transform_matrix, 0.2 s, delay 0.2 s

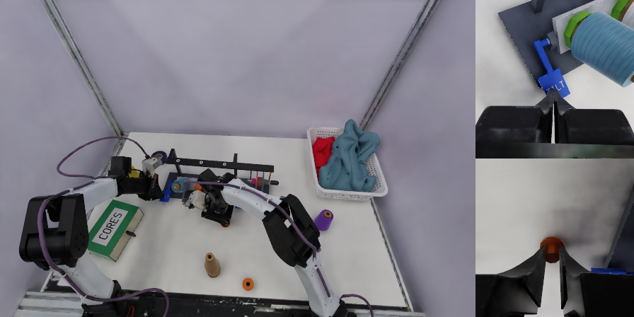R 302 12 22, 2 22 -98, 99 -15 -1, 19. L 390 263 45, 48 -52 -70, -48 -83 29, 0. Camera -73 -54 849, 63 3 -77, 5 -100 0
right matrix: 0.147 0.989 0.021 0.302 0.965 -0.148 0.216 0.012 0.217 -0.011 -0.976 0.022; gripper: 0.019
left matrix: 0.730 -0.482 0.484 0.390 -0.199 -0.828 -0.524 0.263 0.654 0.286 -0.701 0.045; gripper: 0.000

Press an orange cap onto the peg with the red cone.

right matrix: -0.041 0.969 0.244 0.316 0.993 0.013 0.115 0.023 0.108 0.247 -0.963 0.132; gripper: 0.000
